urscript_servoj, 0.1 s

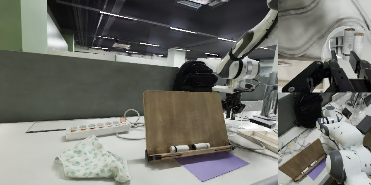R joints -52 52 14 -77 -14 127 64, 549 -496 107, 0 -1 -100, 99 -17 0, 30. Camera 44 310 308, 91 -39 -12, -39 -92 7
servoj([-0.9105, 0.9019, 0.2458, -1.3422, -0.2359, 2.2191, 1.1198])
rq_move(168)

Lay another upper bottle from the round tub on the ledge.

servoj([-0.8935, 0.9783, 0.2483, -1.2289, -0.2281, 2.1803, 1.1120])
